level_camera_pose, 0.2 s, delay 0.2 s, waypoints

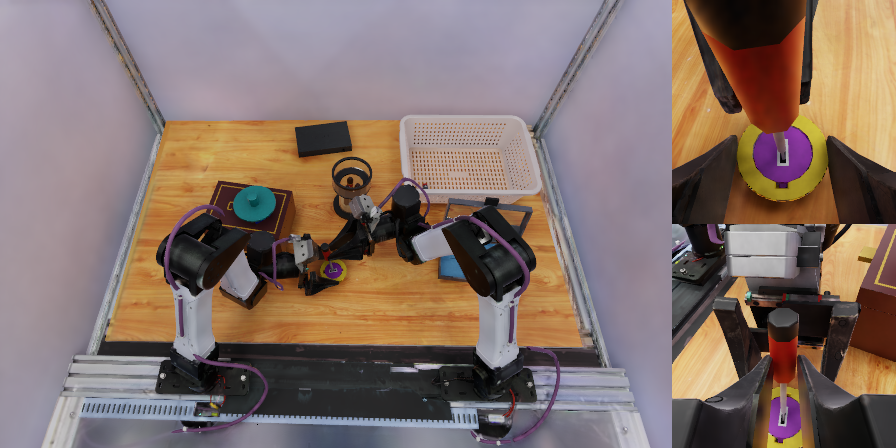R -23 856 428, -95 2 -30, -30 4 95, 17. L -22 942 424, 97 17 15, 15 2 -99, 65. Camera 976, -1 86 50, 100 2 0
R494714357405502470470504595017 L494736356597517515515502401065

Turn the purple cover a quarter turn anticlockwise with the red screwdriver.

R496713357402502481481502598000 L494738355597521514515497401024
